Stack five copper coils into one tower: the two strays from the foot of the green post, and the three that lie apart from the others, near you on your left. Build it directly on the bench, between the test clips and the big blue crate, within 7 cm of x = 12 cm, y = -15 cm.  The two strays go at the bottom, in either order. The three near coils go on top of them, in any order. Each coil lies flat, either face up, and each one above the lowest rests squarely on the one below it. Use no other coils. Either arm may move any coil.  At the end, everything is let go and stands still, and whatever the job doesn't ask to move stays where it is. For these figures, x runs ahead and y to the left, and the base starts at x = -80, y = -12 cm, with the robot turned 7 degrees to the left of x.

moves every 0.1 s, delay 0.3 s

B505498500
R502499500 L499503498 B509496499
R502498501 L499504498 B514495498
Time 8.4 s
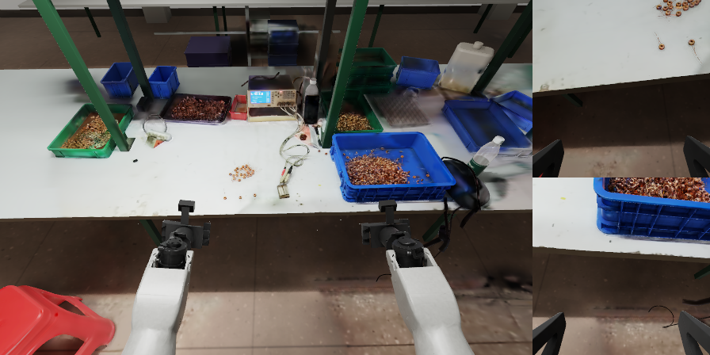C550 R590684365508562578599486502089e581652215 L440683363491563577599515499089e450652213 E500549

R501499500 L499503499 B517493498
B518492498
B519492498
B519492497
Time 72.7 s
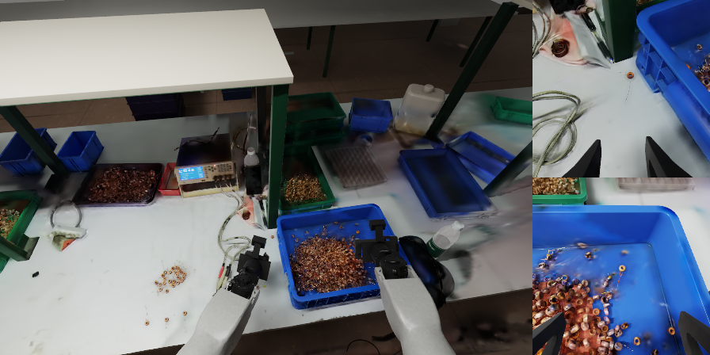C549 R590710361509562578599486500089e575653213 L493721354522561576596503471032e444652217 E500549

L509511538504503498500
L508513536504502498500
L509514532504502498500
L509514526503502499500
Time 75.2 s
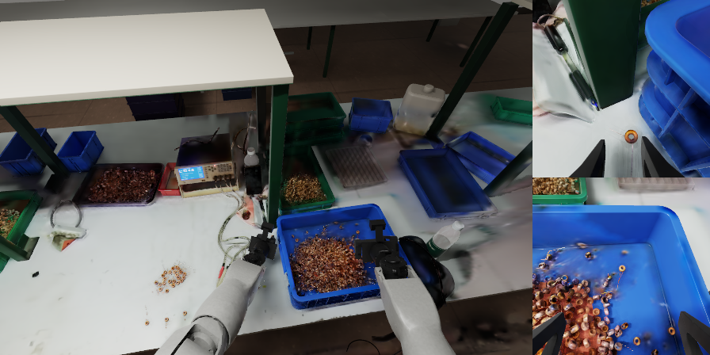C549 R590710361509562578599486500089e575653213 L502740382530553579593502464027e465643257 E500549

L503505503
L503504504
L505503505
L505505505
L504504503
L504502503
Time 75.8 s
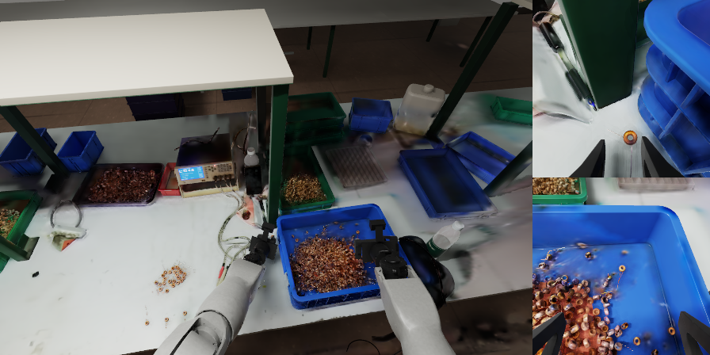C549 R590710361509562578599486500089e575653213 L503742382530553579593502463027e467641259 E500549

L502501503
L501503501
L501501502
hold
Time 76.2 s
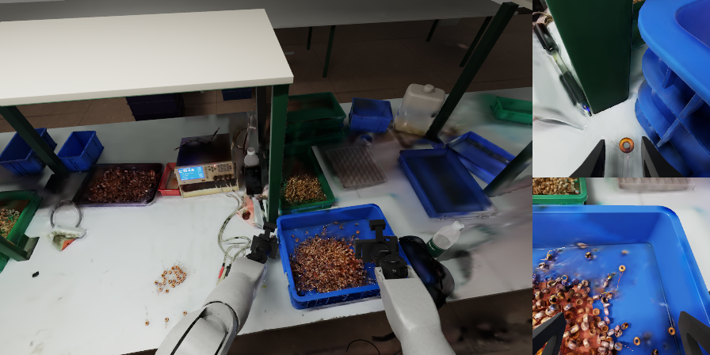C549 R590710361509562578599486500089e575653213 L504743383531553579593502463027e471638264 E500549

hold
hold
hold
hold
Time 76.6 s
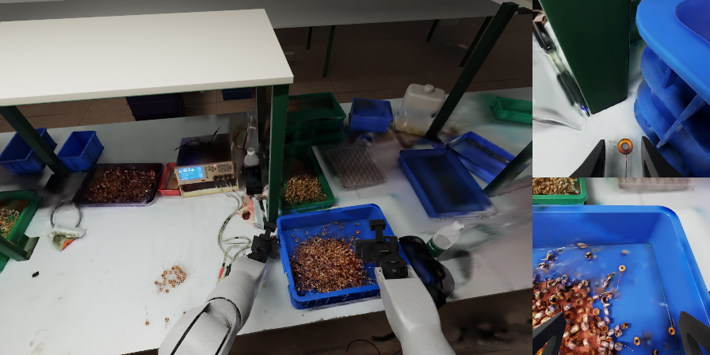C549 R590710361509562578599486500089e575653213 L505743384531553579593502463027e472637266 E500549

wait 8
L500504501
L501506502
L504505505e509497512
L505502507e505503507
R500503499 L503503504
R500503498 L501504502
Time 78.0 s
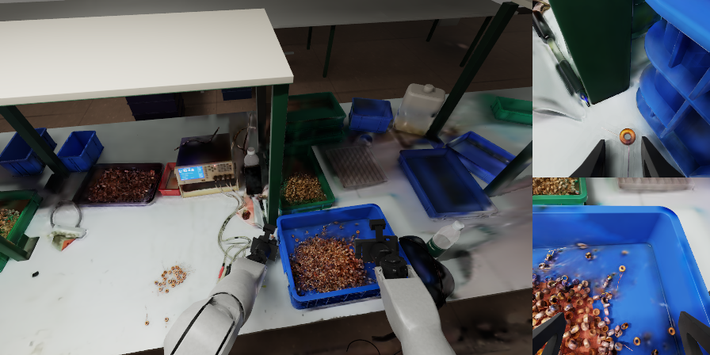C549 R589710362509562578599486500089e575653213 L504745383530554579593502463027e475635269 E500549

L502504501e507496508
L502502501e505498506
L503502501
L501502501
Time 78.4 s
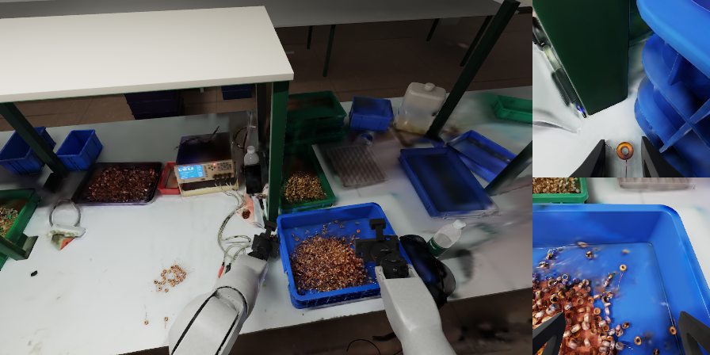C549 R591711359509562578599486500089e578655211 L507746383531552579593502463027e479635269 E500549

L498502501
L499501500
hold
hold
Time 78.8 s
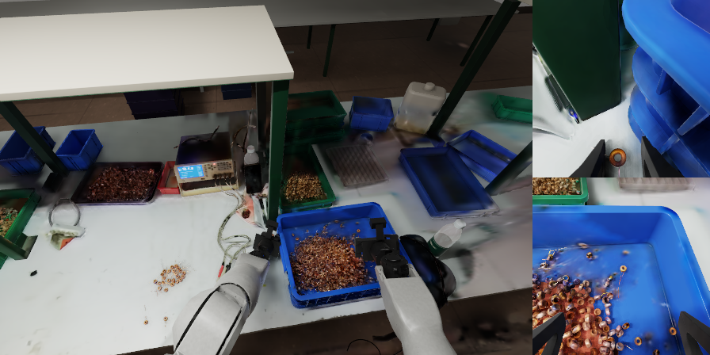C549 R591710359509562578599486500089e578655210 L508745383531552579593502463027e480634270 E500549

L496504498e503497505
L498502500e505495508
Le504497505
L503501500
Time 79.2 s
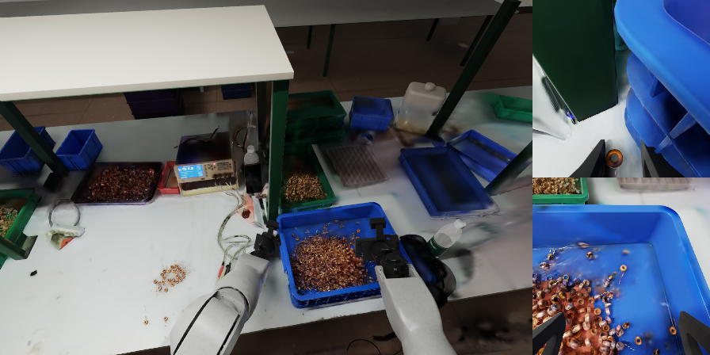C549 R591710359509562578599486500089e578655210 L508745382532552579592502462026e479635269 E500549

L505500500
L504501500
L502501499
L502502499e499502499
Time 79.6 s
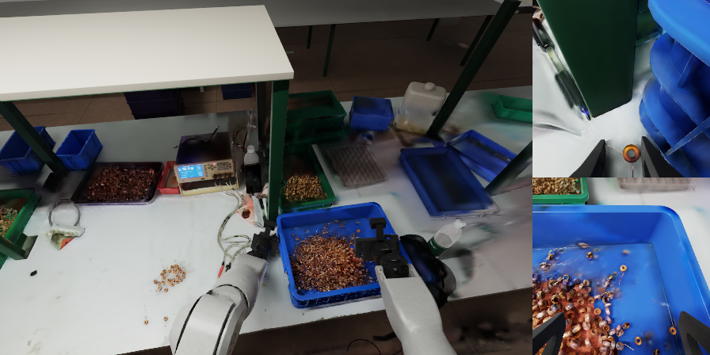C549 R591710359509562578599486500089e578655210 L507745383530553579593502463026e480633270 E500549

hold
L497501501
L498501500e497503499
Le498504497
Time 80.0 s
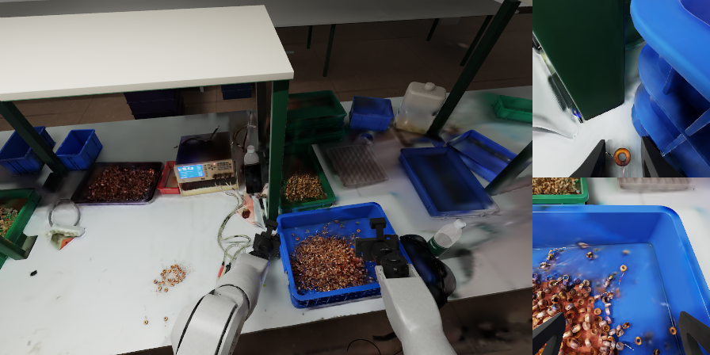C549 R591710359509562578599486500089e578655210 L508745383531553579593502463026e481634270 E500549

L498501500
L498502499e500500502
L501503498e502498504
L502502499
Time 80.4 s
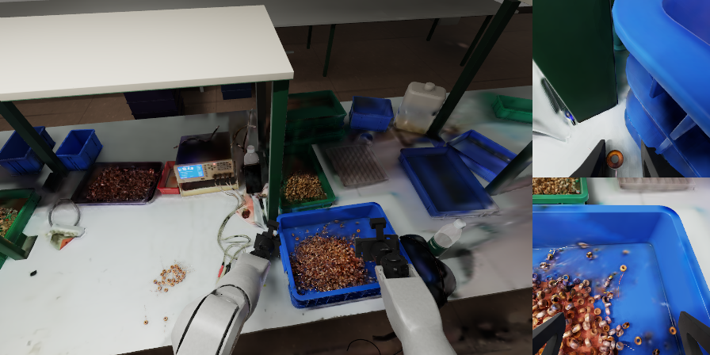C549 R591710359509562578599486500089e578655210 L509745383531552579593502462026e480634270 E500549

L504501500
L504501499
L503501499e499503498
L502501499
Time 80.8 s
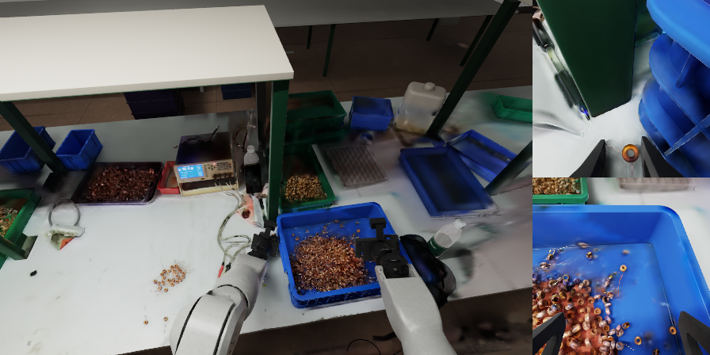C549 R591710359509562578599486500089e578655210 L506745383530552580593502463026e480634270 E500549

L498501500
L497501501
hold
hold
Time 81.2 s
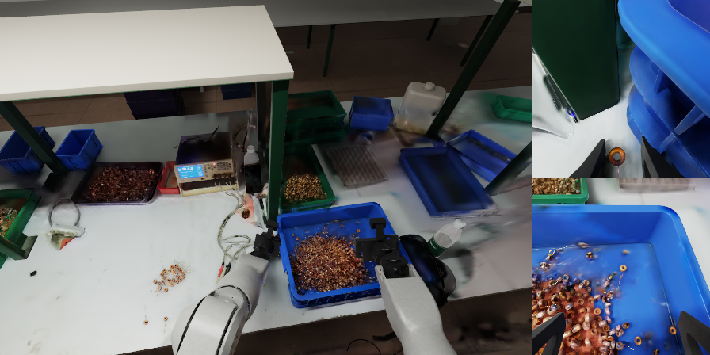C549 R591710359509562578599486500089e578655210 L509745383531553579593501463026e481634270 E500549

hold
hold
hold
L498501500
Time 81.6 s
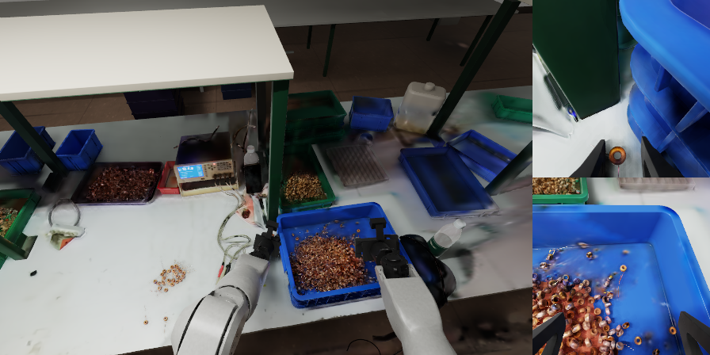C549 R591710359509562578599486500089e578655210 L509745383531553579593502463026e481634270 E500549

L496501500
L496501501e501495508
L497505498e503494510
L504505497e504495509
